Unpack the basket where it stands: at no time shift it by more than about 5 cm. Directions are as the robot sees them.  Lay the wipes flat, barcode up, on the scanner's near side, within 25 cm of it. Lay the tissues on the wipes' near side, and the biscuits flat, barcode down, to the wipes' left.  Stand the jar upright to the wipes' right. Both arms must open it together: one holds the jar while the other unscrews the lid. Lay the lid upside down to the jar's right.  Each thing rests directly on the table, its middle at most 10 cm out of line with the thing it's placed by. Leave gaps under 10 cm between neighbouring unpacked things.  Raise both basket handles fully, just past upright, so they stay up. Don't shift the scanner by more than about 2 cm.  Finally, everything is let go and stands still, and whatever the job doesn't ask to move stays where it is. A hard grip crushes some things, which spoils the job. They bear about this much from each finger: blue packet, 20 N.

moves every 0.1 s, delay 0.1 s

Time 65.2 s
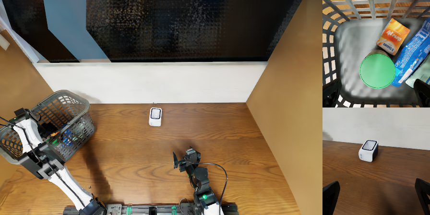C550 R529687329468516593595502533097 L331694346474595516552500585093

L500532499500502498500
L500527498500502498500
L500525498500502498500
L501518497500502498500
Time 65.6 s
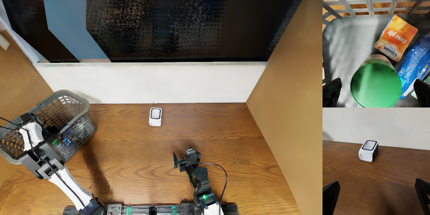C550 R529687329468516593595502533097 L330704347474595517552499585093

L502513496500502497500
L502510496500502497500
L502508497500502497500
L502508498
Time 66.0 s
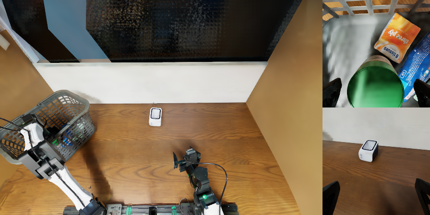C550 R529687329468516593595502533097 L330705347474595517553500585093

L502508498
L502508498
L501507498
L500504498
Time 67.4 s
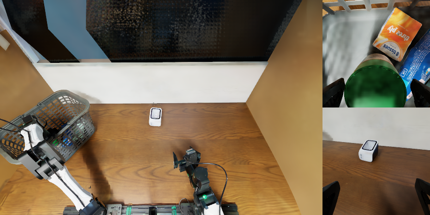C550 R529687329468516593595502533097 L331707346477596517554498584081

L500501499500500500482
L500501500500500500482
L501501500499500500482
L501501500499500500491
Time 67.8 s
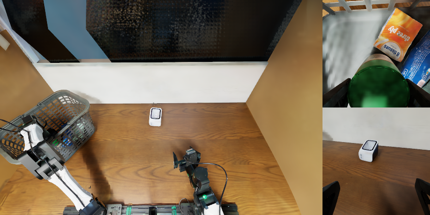C550 R529687329468516593595502533097 L330707346476596517554498584067

L501500500500500500491
L501501500500500500491
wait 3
L502486499
L503470499
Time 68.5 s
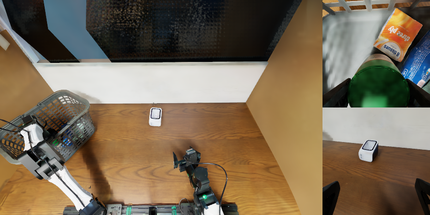C550 R529687329468516593595502533097 L330707346476596517554498584067

L505450501501503502490
L503433508504506506490
L508416513508515511490
L516406515510522514490
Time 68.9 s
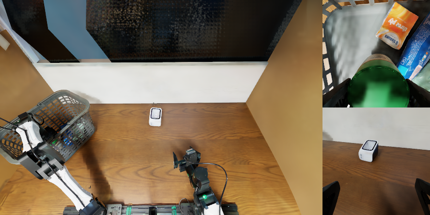C550 R529687329468516593595502533097 L333698344480597514556500583067

L529396516511530517490
L536381518514535521490
L543374516517539523490
L548378512517541524490
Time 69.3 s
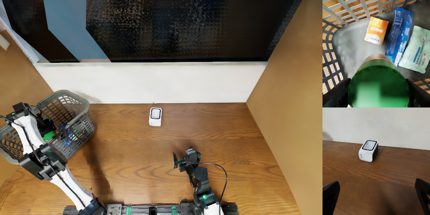C550 R529687329468516593595502533097 L342673349475593527579504561067

L554390507515542523490
L560401505514543522490
R489500503498496500500 L567414502512545521490
R478501505497492499500 L572421499512546520490
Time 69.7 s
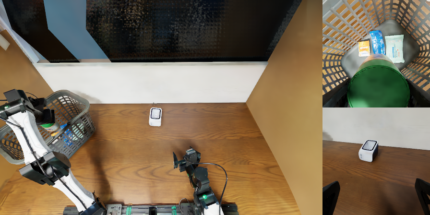C550 R529687329467516593594502533097 L357650352475585546596515525066

R463502509496488499500 L578435494509547518490
R453499511497485499500 L581448492507548516490
R446502513497483499500 L581467491504548513490
R443505514497483500500 L580484491500548510490
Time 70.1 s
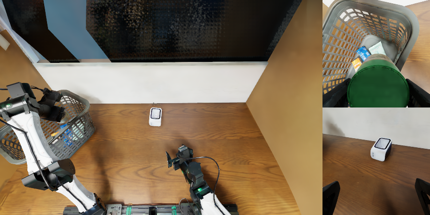C550 R517689332455520587589502545097 L376638352486581557595526485066

R438508514498483500500 L575501492497547508490
R435510513499482501500 L571511493496547507490
R432512514500482502500 L566520493495547506490
R430516513501482503500 L564524492494546506490
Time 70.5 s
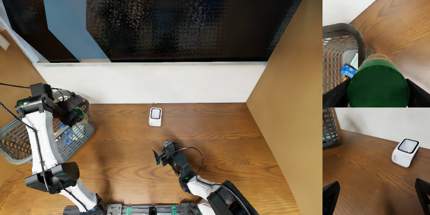C550 R494692338438521576578502563097 L399648353511588546573524436066

R426520512502482504500 L560528492494546505490
R424523511503482505500 L558534493494546504490
R429524509504483505500 L554541494493545503490
R435524506504485506500 L553549496492545502490
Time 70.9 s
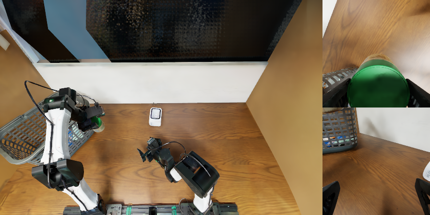C550 R469698343424513564564502576097 L417663352525594525535515408066

R450520503504488505500 L551554498492545501490
R461517500503490504500 L549556497492545500490
R477511498501493502500 L544550496493541500490
R488507497500496501500 L540545496495538500490
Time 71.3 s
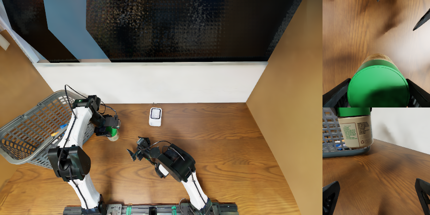C550 R455703345418505556556502583097 L433685351530595497491500400066

R494505496 L531533496498531500490
R495505496 L523524496499525500490
R495506496 L513510498501516500490
R496506496 L507500500502509499490
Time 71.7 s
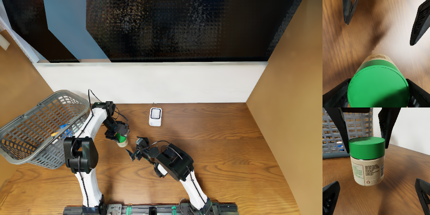C550 R455703345417505556556502583097 L440696350528595485466495406066

R497505497 L504495501502505499490
R498503498 L504494501502503499490
L504494502502502500490
L504493502
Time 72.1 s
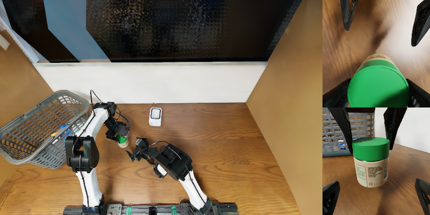C550 R454704343416505554555502584097 L441697350527595484462495408066

L504493502
L503493503
L502494503
L501494502
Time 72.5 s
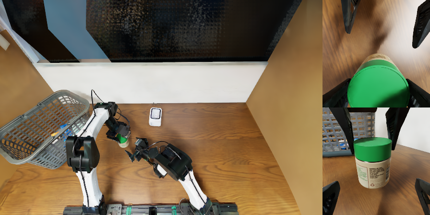C550 R454704343416505554555502584097 L442697351527595484461496408066

L500495501
L500496501
L500497500
hold
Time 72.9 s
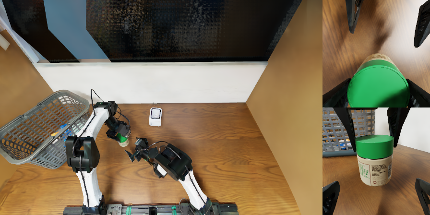C550 R454704343416505554555502584097 L442696351527595485461497408066

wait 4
R492501506
R483501512
R477503515
R477505516500500500500
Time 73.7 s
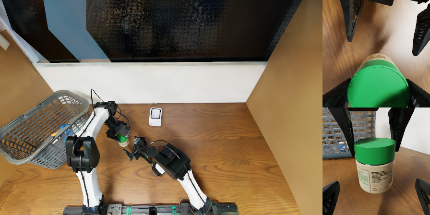C550 R448703346416504553554502584097 L442696351527595485461497408066

R479506515
R481506515
R489505509
R496503505
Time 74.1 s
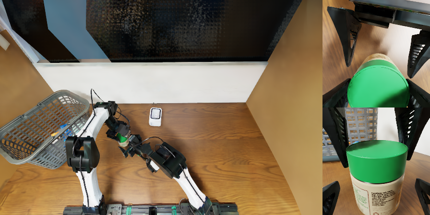C550 R442704350415503552552502585097 L442696351527595485461497408066

R501504503
R502505503
R502505503
R502504503
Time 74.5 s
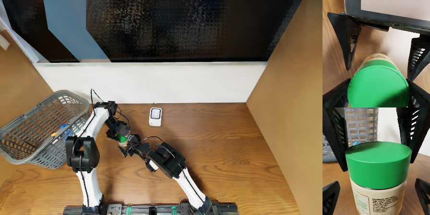C550 R441704350415503552553502585097 L442696351527595485461497408066

R501502502
hold
hold
R500500500500501501491
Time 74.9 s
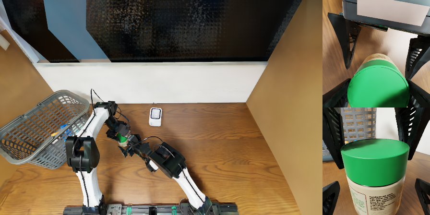C550 R441705351416504554554502584097 L442696351527595485461497408066

R500500500500500501491
R500500500500500501482
R500498500501500501482
R500497500501500501482
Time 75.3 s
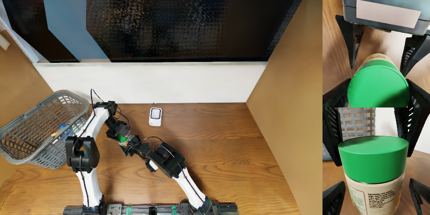C550 R441706351416504554554503584078 L442696351527595485461497408066

R500497500501500501482
R500499500501500500482
R500499500501500500482
R500499500500500500491
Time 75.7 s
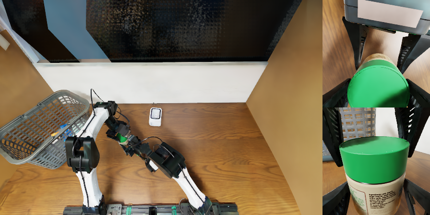C550 R441706351416504554554503584067 L442696351527595485461497408066

R500499500500500500491
R500499500500500500491
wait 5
L500500500500492499490
L500500500500484499490
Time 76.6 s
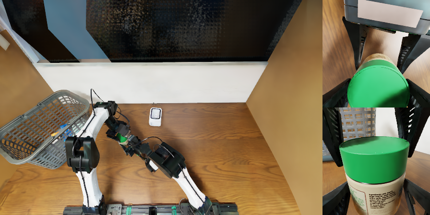C550 R441706351416504554554503584067 L442696351527595485461497408066

L501500499500473499490
L501500500499463499490
L501501501498456498490
R502499502 L502501501497453497490
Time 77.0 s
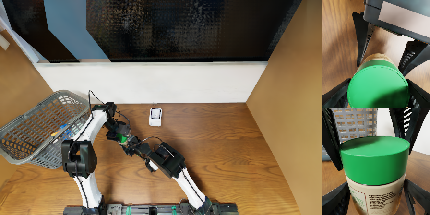C550 R441705350415504553553501585067 L442695350527596494481499402066

R502500502 L502501501496451497490
R501500501 L501501501496450497490
L500502501496450497490
L500501501497450497490
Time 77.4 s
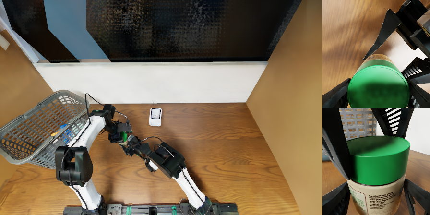C550 R441706350415504553553502585067 L442695351528596509531500405066

R502499501 L500501500497451497490
L500501500497451498490
L499501500497455498490
L500501500498458498490
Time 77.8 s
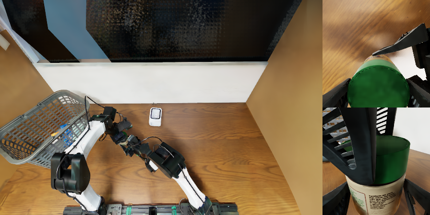C550 R441706350416504553554503584067 L441695351522596519566500425066

L500502499498466498490
L499507498497472499490
R499499498 L499505497496482499490
R499499498 L499500497497489500490
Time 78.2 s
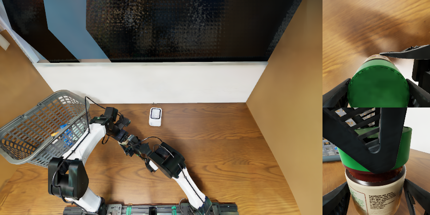C550 R441706351416504554554504584067 L442693351516595527587499451066

L499499498497494500490
L499500499498497501490
hold
R500498501
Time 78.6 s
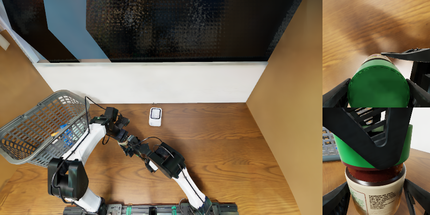C550 R441706350416504554554504584067 L441693351515595527589498455066

hold
R500498500
R500498501 L501501502
R501498501 L501501502
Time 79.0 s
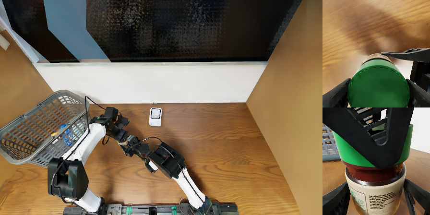C550 R441706350416504554554503584067 L441692351515595526589498455066

L501502502
L501503502
L501503501
L501504500
L501504500
L500503500
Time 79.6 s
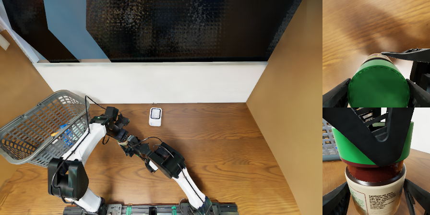C550 R441706350416504554554503584067 L441692351514595526590499456066

L500502500
hold
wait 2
L500487500
L500473500
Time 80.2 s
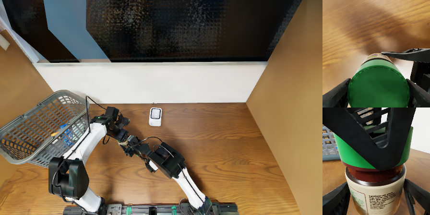C550 R441706350416504553553503584067 L441692351514596525590498456066

L503463502500496495490
L507462504501492491490
R515500502500499499490 L517465504498485482490
R531502505500497498490 L525470500494479475490
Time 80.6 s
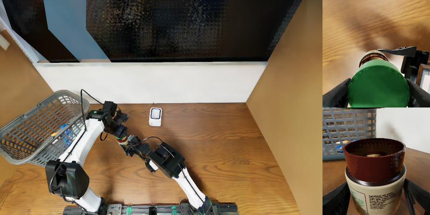C550 R442706351416505554554503584067 L444679350519595524591492460066

R550503508499496497490 L535476496489475469490
R559505507499493496490 L542478493486474466490
R561505502499491496490 L548479490482474465490
R560505497499489496490 L552479487480475464490
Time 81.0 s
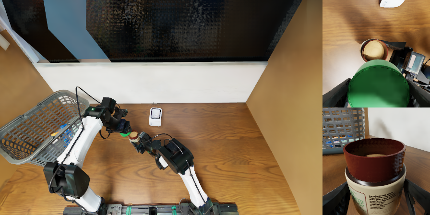C550 R461707357417509555556503583067 L453673349539589523592465482066

R558506493499488496490 L552477485477476464490
R558506492499488497490 L551477484475477464490
R558506490500488497490 L549477480471479465490
R558507488499489498490 L547476476469481466490
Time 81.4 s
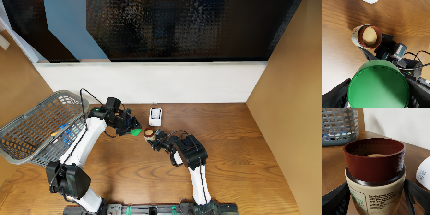C550 R485708361416512553554503584067 L469668347563576518575435512066

R558508486499489499490 L543471474468483467490
R558510485499490500490 L540468472466485468490
R557511484499490501490 L536467472464488470490
R555512483499490501490 L532469472462491472490
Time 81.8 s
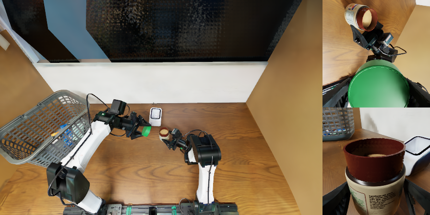C550 R512709362416513553554503584067 L485661343584553511543422545066

R545515482499491502490 L526472474464494476490
R535516483501491503490 L520474474465497480490
R516521485500491503490 L513478477471499485490
R505527488498492502490 L509482480477500488490
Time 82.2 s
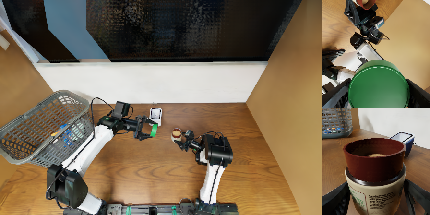C550 R528710360416511552553502585067 L493655339593536504525430567066

R497528491498493502490 L503487485485500492490
R496527494498494501490 L499492487491500496490
R497529496497495502490 L497494490495500497490
R497528496497496501490 L497495491
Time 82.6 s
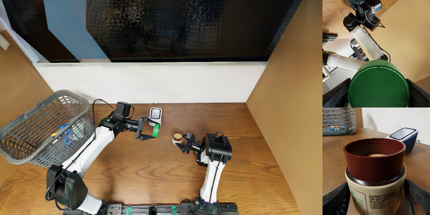C550 R528715359413510549549501587067 L496652337595530500519439577066

R497524495496497502490 L497496492
R497517495497497502490 L497496492
R497514496497497502490 L498495494
R497514496496497502490 L498497497
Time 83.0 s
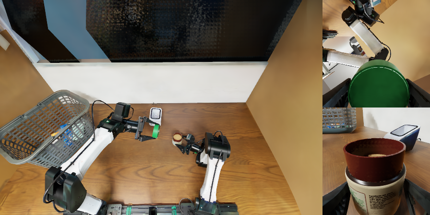C550 R528718359413510549549500587067 L495651335596528499518440578066

R497514496495497502490
R497514495495497502490
R497511496496498502490
R498507497497498501490
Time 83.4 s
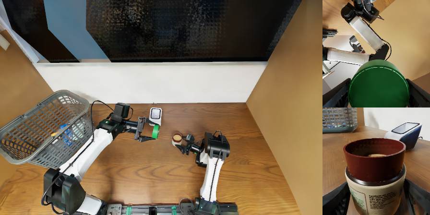C550 R528721358413510547548502588067 L495651335596528499518440578066

R499503498
hold
hold
hold
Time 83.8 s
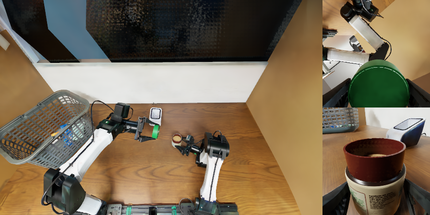C550 R528722358412510546547505588067 L495651335596528499518440578066

hold
R500499501501500500531
R500499501501500500531
R500500500500500500519
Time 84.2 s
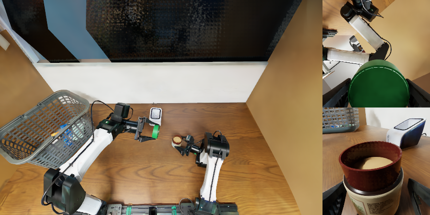C550 R528722358412510546546505589087 L495651335596528499518440578066

R500500500
hold
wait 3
R505497497498501500500
R511494494497501500500
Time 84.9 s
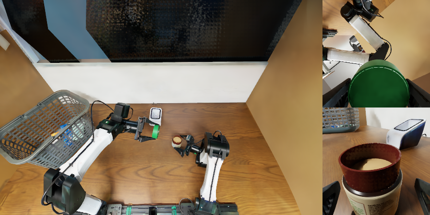C550 R528723357412511545546507588096 L495651335596528499518440578066

R516488491498501499500
R519483489500500498500
R517482489502498497500
R515481489506498496500
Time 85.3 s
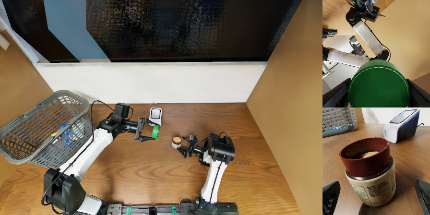C550 R533722355413515546548519585096 L495651335596528499518440578066

R513479492509497495500
R513477495509498496500
R509464498508500498500
R504452499505502501500
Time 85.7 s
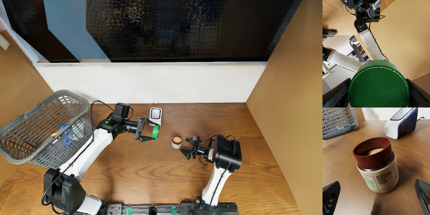C550 R537718351413518545548524584096 L495651335596528499518440578066

R495446494497503506500
R488449488489504511500
R482454485483503515500
R477458483479502517500
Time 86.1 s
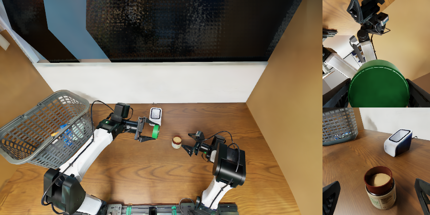C550 R538700351414514549551519584096 L495651335596528499518440578066

R473460482477502518500
R472461483477502518500
R473462483476502519500
R473463483476502520500
